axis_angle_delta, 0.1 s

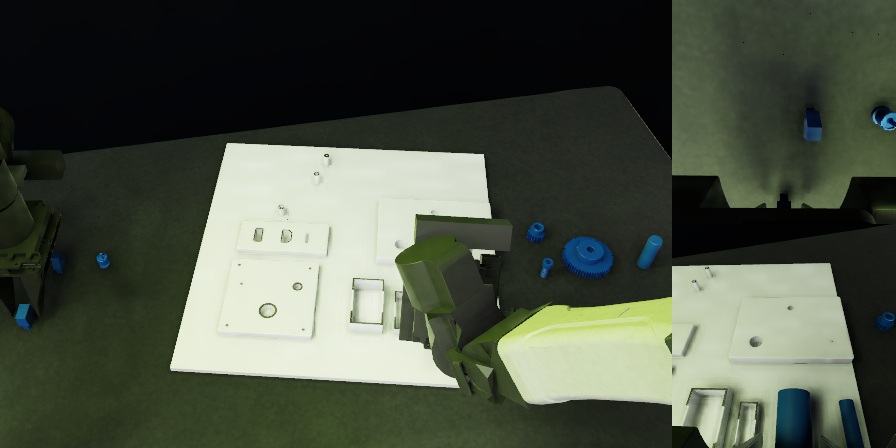R 300 -190 33, 80 -21 -56, -26 -97 -1, 49. L 410 290 26, 0 0 -100, -16 -99 0, 30. Camera -131 12 717, 65 -12 -75, -19 -98 0

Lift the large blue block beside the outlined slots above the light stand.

right position: 0.0 -0.1 -0.4; rotation: -0.68 0.73 0.05 1.0; gripper: 4.9
left position: 0.0 0.0 0.0; rotation: -0.07 1.00 0.00 0.1; gripper: 3.0
